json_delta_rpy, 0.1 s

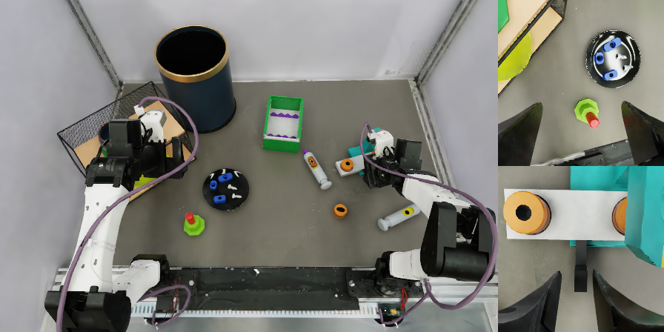R 315 -316 46, 62 20 -76, 31 -95 0, 35. L 259 266 224, 64 -23 -74, -17 -97 16, 88. Camera -157 31 965, 48 3 -87, 1 -100 -3

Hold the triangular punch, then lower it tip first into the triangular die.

{"right": {"position": {"x": -1.6, "y": -1.5, "z": 10.4}, "rotation": {"roll": -0.1, "pitch": 0.0, "yaw": -0.2}, "grip": 0.41}}
